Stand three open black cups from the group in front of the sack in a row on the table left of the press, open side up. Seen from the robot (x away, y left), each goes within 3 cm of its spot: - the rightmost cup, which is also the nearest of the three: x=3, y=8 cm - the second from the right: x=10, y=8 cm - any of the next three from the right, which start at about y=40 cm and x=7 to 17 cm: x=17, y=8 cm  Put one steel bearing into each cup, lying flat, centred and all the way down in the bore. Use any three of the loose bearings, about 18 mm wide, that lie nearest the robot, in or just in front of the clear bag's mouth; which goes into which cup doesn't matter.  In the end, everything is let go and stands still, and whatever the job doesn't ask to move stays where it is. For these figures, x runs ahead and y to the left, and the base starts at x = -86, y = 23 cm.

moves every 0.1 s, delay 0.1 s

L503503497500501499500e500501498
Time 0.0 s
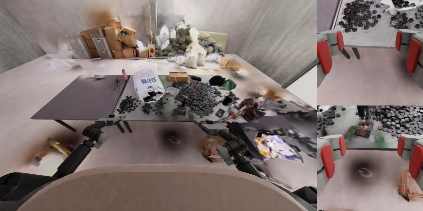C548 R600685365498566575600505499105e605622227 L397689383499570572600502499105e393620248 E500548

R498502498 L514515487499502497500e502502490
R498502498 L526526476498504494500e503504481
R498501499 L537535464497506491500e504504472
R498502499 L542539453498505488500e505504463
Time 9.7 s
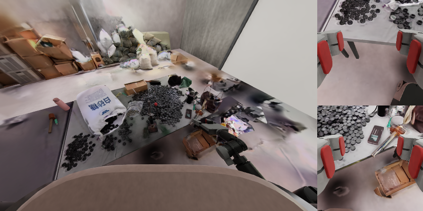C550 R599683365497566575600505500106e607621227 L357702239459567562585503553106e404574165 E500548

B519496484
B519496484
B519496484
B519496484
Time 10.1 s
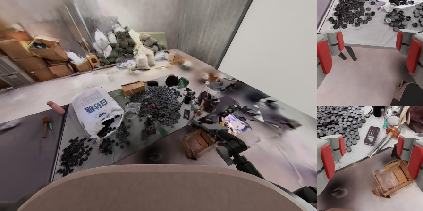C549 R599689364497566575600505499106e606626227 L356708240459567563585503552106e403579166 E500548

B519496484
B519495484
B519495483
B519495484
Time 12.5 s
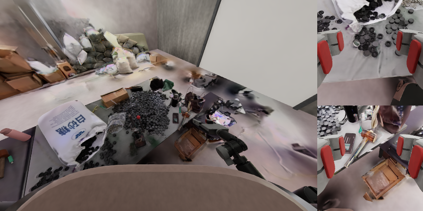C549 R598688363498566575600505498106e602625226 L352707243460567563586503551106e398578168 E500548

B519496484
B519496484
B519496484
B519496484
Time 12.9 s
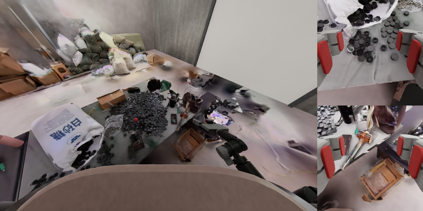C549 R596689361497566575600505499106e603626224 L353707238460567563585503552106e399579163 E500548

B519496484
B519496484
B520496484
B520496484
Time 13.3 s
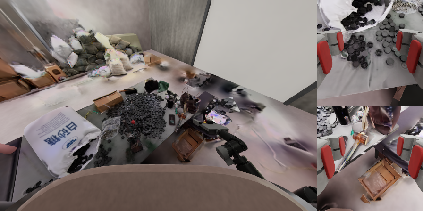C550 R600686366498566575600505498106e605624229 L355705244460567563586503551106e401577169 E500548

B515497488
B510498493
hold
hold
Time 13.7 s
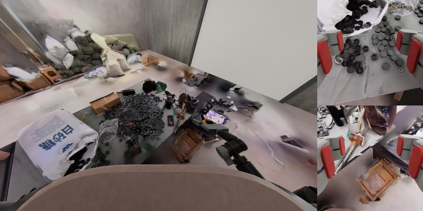C550 R602685364495566575600505502106e612622227 L362703233458567561584503555106e411575160 E500548

hold
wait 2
R497505501501500501500
R494509501503499503500
R493511501503499503500e512498493
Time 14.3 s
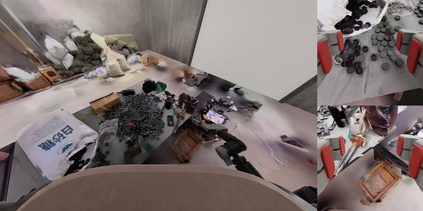C550 R600685365493565576600506503106e612622227 L362703233458567561584503555106e411575160 E500548

R494512500503499503500e512498494
R494512500503499503500
R495512499503499503500
R494513499503499503500
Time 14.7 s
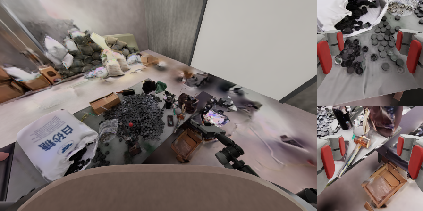C550 R597690366489561579599511505106e614622224 L362703233458567561584503555106e411575160 E500548

R493513499503499503500
R494511499503500503500
R495511499503500503500
R493512499503499504500e495500500
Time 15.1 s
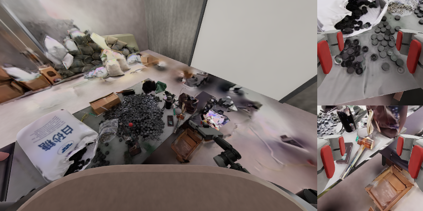C550 R594695366485556582598516507106e611622223 L362703233458567561584503555106e411575160 E500548

R495510499502499503500e497500501
R495510498503499503500
R494511499504499504500
R496510499502500503500
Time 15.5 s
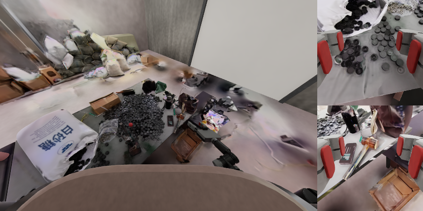C550 R592699364481551584597521510106e608622223 L362703233458567561584503555106e411575160 E500548

R495509499503500503500
R493510498504499504500
R495505500503499503500
R496508499503499503500e491500512 L500505502
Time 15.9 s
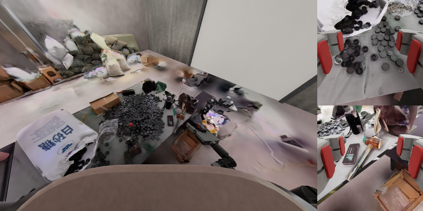C550 R589704364477546586596525512106e606622226 L362703233458567561584503555106e411575160 E500548

R494510498504499504500e490499518 L499510503501502500500
R495509497502500502500 L499506503
R497506499503500502500 L500508504500502500492
R495508498503499504500 L500512504501502500492
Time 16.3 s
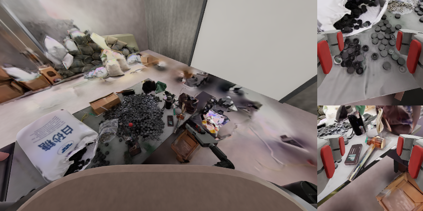C550 R587707363475541588595529514106e603621231 L362706233459566562585503553100e408578161 E500548

R497508498502499503500 L499511504
R496509496503499502500 L499510504501502501496
R496508497504499503500e510492549 L500512504
R497508498503499503500 L500512505500502500505
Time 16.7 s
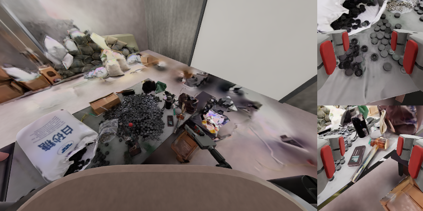C550 R585710361472535589593533517106e605621240 L361711234459565564586503552091e406584163 E500548

R498506500503499504500 L499511505501503500494
R496510496503499504500 L499514504501503501500
R497510495503500502500 L499513503501502501506
R497509496503499503500 L499513503501502500495
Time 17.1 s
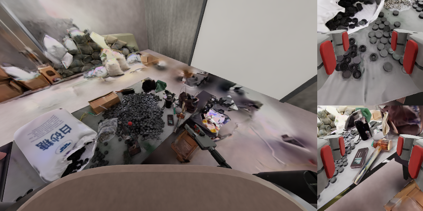C549 R580709363472529591592536517106e599623249 L353713244463564567589503546088e394586170 E500548

R497509495503499504500 L500515503
R497510495503499502500 L500514503501502501500
R497509495503499503500 L499513503501502501495
R498509495503499504500 L499514504501502500500
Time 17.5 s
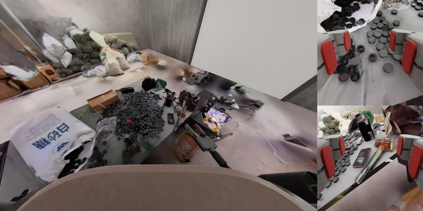C549 R580704359470523593590540519106e600624244 L353710245465563570590503543079e392585169 E500548

R498509495503499503500 L499513503501502500500
R498509495503499503500 L500513503500502501495
R498509494503499503500e508517507 L500514503500503501495
R498509494503500503500e508517506 L499514503e494516501
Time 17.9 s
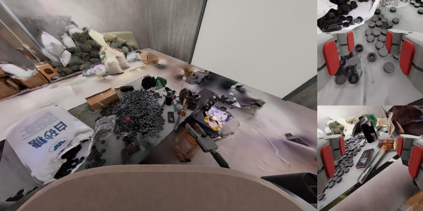C548 R579699359467517593587543523106e603624245 L355707247467562571591503541072e393583169 E500548

R497509494503499502500 L499513503501502500500
R496508493504498503500 L499514504502502500500
R499509493503499503500 L500513503501502500500
R499509493503499503500 L500514503500502500493
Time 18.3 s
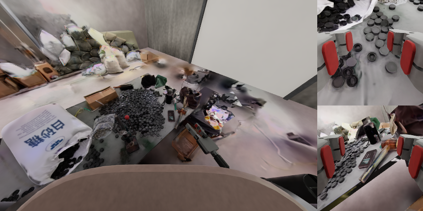C549 R578694357465511593585545527106e605625246 L354705249468561573593503538075e390582169 E500548

R499509493503499503500 L499514503501502501490
R499509493503499503500 L499513503501502501500
R499507493503499503500 L500512504501502500500
R500507494502499503500 L500512502500502500495
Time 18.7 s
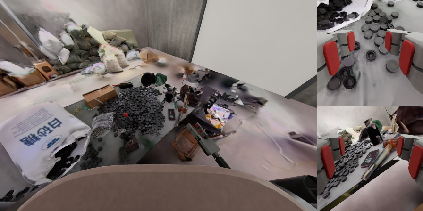C548 R574688354465504593583548529106e601625244 L349701253471560575594502534065e383579170 E500548

R500507494502500502500 L499511502500502500500
R500506495502500502500 L499509502501502501505
R500506495502499502500 L500509502501501501494
R500505495502499502500e503508506 L500508502500501500495
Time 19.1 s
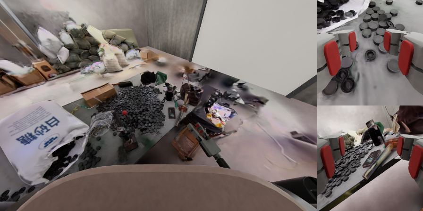C549 R577685347463500593581550532106e605627237 L353700247472559576595503532056e385579164 E500548

R500505496e502510505 L500508502
R499505496502499501500 L499506502
R499504496502499502500 L499506501501501500500
R500505496e503507502 L500506501
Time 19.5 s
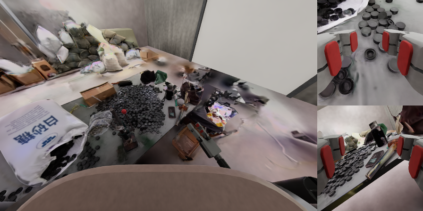C549 R578680344463497593579551534106e607625236 L353697249474559577595503530054e385576164 E500548

R499502497501500501500 L500504502
R500503498 L500504501500501500496
R501504498501500501500 L500504500500501500495
R500502498e505505502 L500503501
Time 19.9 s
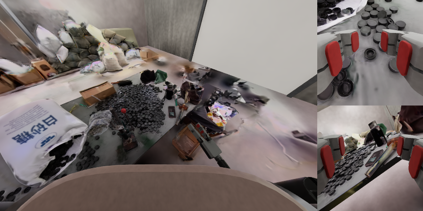C548 R579680351461495592578552536106e610626245 L356697253473558577595503531049e388577169 E500548

R500503498501499501500 L500505501
R500502498e506505503 L500503501
R500504498 L499503500501501501500
R500502498501500501500 L500503500
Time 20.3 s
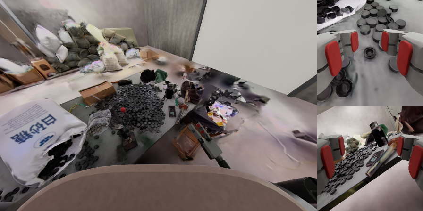C549 R578675345461494592577552536106e608623240 L354693251474558577595503530050e385573166 E500548

R500501498e505505502 L500503501
R500503498e506502503 L500503501
R500502499501500500500e506504503 L500503501
R500502498e506504503 L500503501
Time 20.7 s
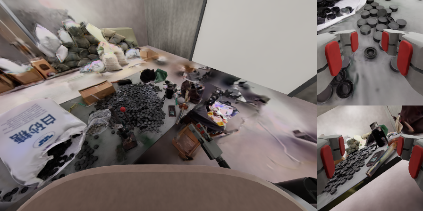C549 R575674347460493591576552538106e607623243 L352692250473557578595503531051e385573165 E500548

R500502498501500501500e506504503 L500503501
R500502498e506509503 L500503501
R502504498501500501500 L500503500500501500500
R500502498 L500502500
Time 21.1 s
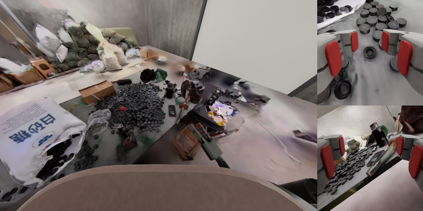C549 R575673346460491591576553538106e608623244 L352693250473557578595503531051e385573165 E500548

R500502499 L500502500
hold
hold
hold
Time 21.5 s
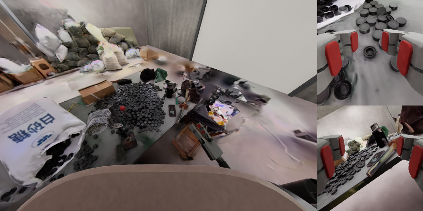C549 R578674344462490592576553537106e609625240 L353693252475557578596503528052e383574166 E500548

hold
hold
hold
hold
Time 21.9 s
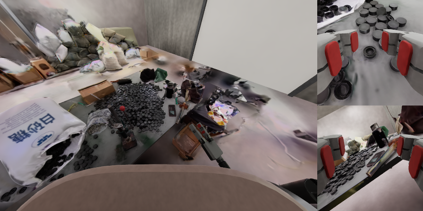C549 R578674344462490592576553537106e609625240 L353693252475557578596503528052e383574166 E500548

hold
hold
hold
hold
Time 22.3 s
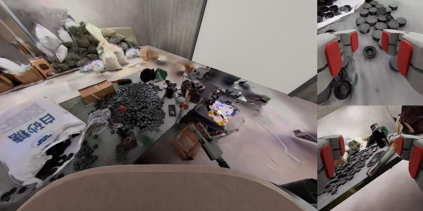C549 R578674344462490592576553537106e609625240 L353693252475557578596503528052e383574166 E500548

hold
hold
hold
hold
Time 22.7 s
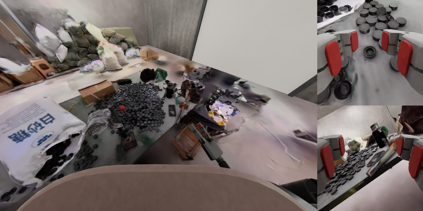C549 R578674344462490592576553537106e609625240 L353693252475557578596503528052e383574166 E500548

hold
hold
hold
hold
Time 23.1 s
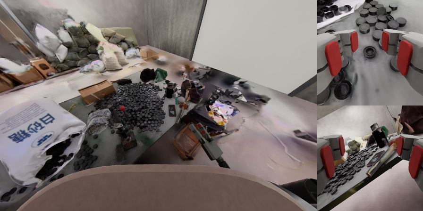C549 R578674344462490592576553537106e609625240 L353693252475557578596503528052e383574166 E500548

hold
hold
hold
L500504500
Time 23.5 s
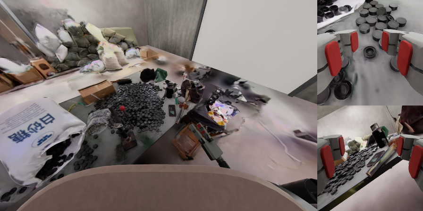C549 R578674344462490592576553537106e609625240 L353693252475557578596503528052e383574166 E500548

L500506501
L500506501
L500506501
L500505501
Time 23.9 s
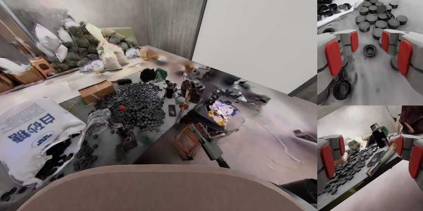C549 R578674344462490592576553537106e609625240 L353695252475558578596503528052e383575167 E500548

L499503501
L500504500
L500504501
L500504501
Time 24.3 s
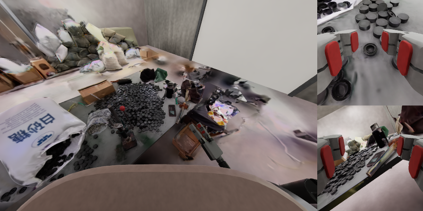C549 R578674344462490592576553537106e609625240 L353697252475558578596503528052e383577167 E500548

L500504501
L500503501
L500503501
L500503500
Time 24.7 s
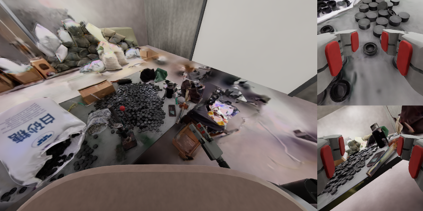C549 R578674344462490592576553537106e609625240 L353698252475557578596503528051e383578168 E500548

L500503500
L500503501
L500503501
L500503501
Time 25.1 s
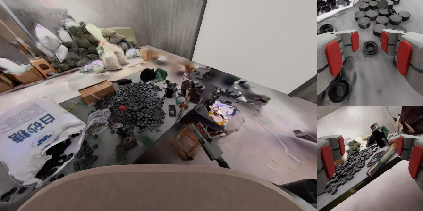C549 R578674344462490592576553537106e609625240 L353699252475557578596503528050e383579168 E500548

L500502500
L500502501
L500503501
L500503501500500500505
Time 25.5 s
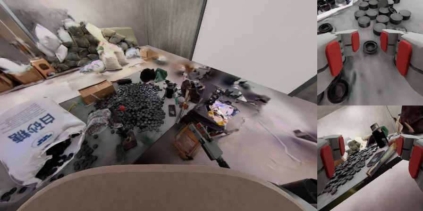C549 R578674344462490592576553537106e609625240 L353700253475557578596503528050e383580168 E500548

hold
hold
hold
hold
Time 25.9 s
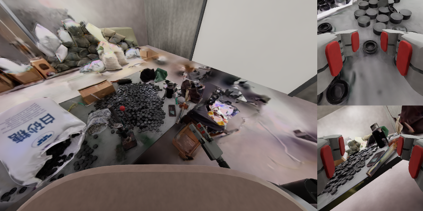C549 R578674344462490592576553537106e609625240 L353700253475557578596503528050e383581169 E500548

hold
hold
hold
hold
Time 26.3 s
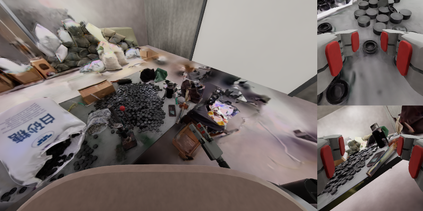C549 R578674344462490592576553537106e609625240 L353700253475557578596503528050e383581169 E500548

hold
hold
hold
hold
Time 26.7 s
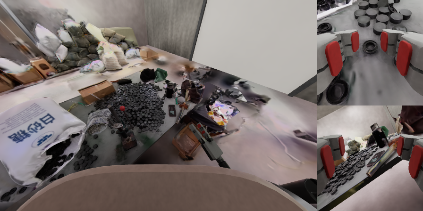C549 R578674344462490592576553537106e609625240 L353700253475557578596503528050e383581169 E500548

hold
hold
hold
hold
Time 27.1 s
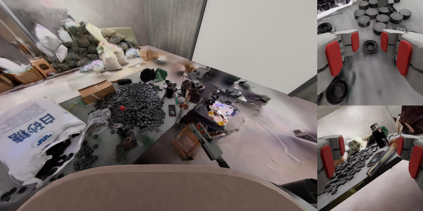C549 R578674344462490592576553537106e609625240 L353700253475557578596503528050e383581169 E500548

hold
hold
hold
hold
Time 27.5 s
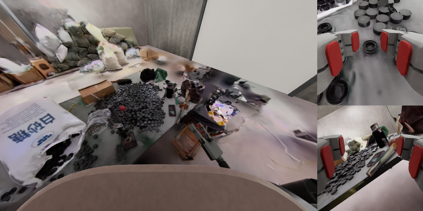C549 R578674344462490592576553537106e609625240 L353700253475557578596503528049e383581169 E500548

hold
hold
hold
hold
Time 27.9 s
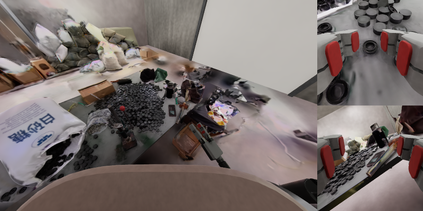C549 R578674344462490592576553537106e609625240 L353700253475557578596503528049e383581169 E500548

hold
hold
hold
L501502500
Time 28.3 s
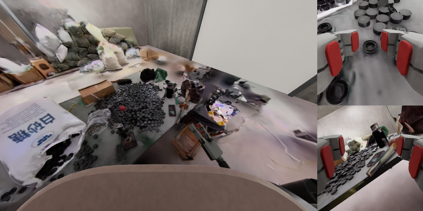C549 R578674344462490592576553537106e609625240 L353700253475557578596503528049e383581169 E500548

L501504499
L501503499500500500481
L501502500500500500480
hold
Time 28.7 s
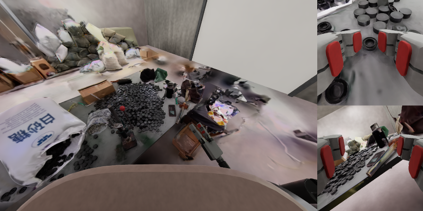C549 R578674344462490592576553537106e609625240 L353701253475557578596503528033e383581169 E500548

hold
hold
hold
L500498500
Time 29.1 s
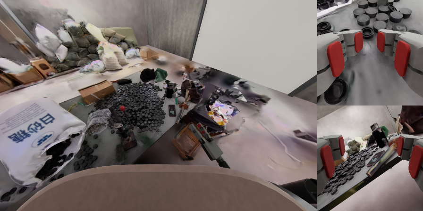C549 R578674344462490592576553537106e609625240 L353701253475557578596503528030e383581169 E500548

L500495500
L500491500
L500488499
L500486499
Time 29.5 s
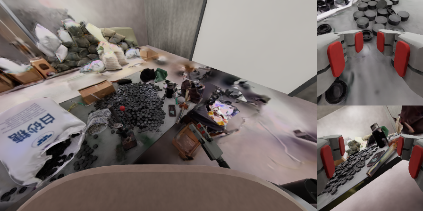C549 R578674344462490592576553537106e609625240 L354698253476557578596503528029e383579168 E500548

L500487499
L499487499
L499490499
L500490499
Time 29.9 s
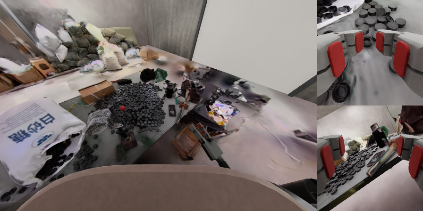C549 R578674344462490592576553537106e609625240 L353693253476557578596503528029e383573166 E500548

L500487500500500500506
L500486500
L500488499
L500494499
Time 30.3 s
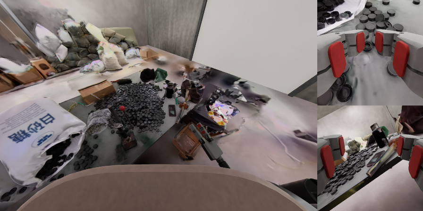C549 R578674344462490592576553537106e609625240 L354687253476557578596502528029e384569165 E500548

hold
hold
hold
L500501500500500500506
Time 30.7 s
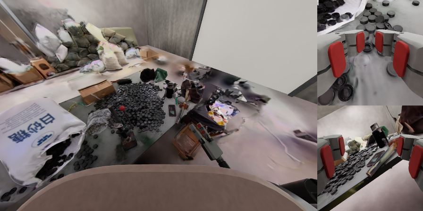C549 R578674344462490592576553537106e609625240 L354686253476557578596503528030e384567165 E500548

hold
hold
hold
L500500500500500500505
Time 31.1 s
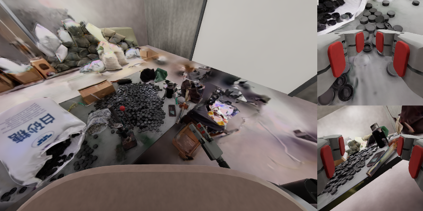C549 R578674344462490592576553537106e609625240 L354686253476557578596503528031e384567165 E500548

hold
L501501501e499502500
L503502506501500501500e500506501
L506502511502499501500e502511501
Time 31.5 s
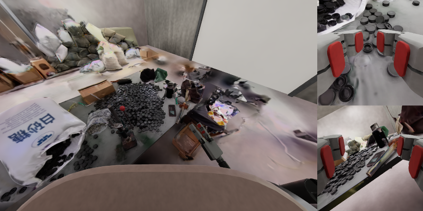C549 R578674344462490592576553537106e609625240 L353686253475557578596503528033e384568165 E500548

L509503516503497502500e504515501
L513504520504496502500e505520502
L517506524504496501506e506523504
L519507526503496502500e507525505
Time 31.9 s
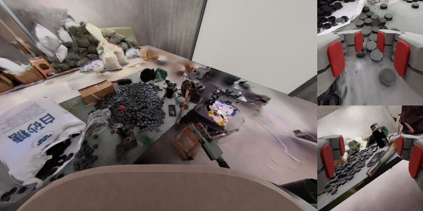C549 R578674344462490592576553537106e609625240 L358688260471553579595505531033e386574166 E500548

L523508528502496501500e508527506
L527509529502496500500e508527508
L532509530501497500500e509529510
L537509530499498499500e509527511
